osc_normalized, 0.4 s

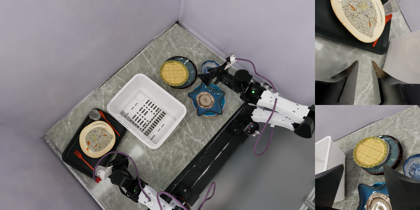R 326 -272 234, 98 -1 -19, -9 -91 -41, 86. L 371 341 103, 87 -1 -50, 36 -68 64, 29. Camera 188 232 1119, 21 -22 -95, -72 -69 0

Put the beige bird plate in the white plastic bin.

[0.000, 0.000, 0.000, 0.000, 0.000, 0.000, -1.00, 0.140, 0.195, -0.156, -0.425, 0.290, 0.155, 0.34]
